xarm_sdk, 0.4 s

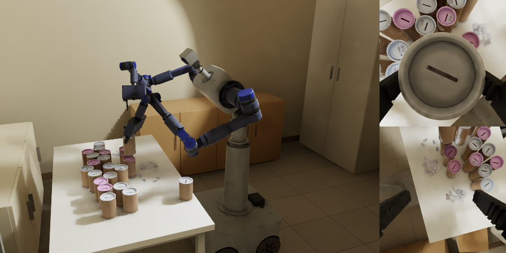R 636 -175 323, 11 40 -91, 97 -25 1, 82. L 722 83 224, 32 -32 -89, -62 -78 6, 71. Base. Camera 993 1877 949, -32 -88 -34, -94 34 0
right.set_servo_cartesian([636.1, -174.9, 322.8, 179.6, -24.8, 75.5])
right.set_gripper_position(845)
left.set_servo_cartesian([721.6, 82.8, 224.2, 176.4, -26.8, -37.1])
left.set_gripper_position(735)
base.move(0.0, 0.0, 0.0)

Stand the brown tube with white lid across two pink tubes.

right.set_servo_cartesian([636.0, -175.1, 322.8, 179.6, -24.9, 75.5])
right.set_gripper_position(850)
left.set_servo_cartesian([730.5, 3.9, 220.6, 179.3, -25.1, -40.4])
left.set_gripper_position(597)
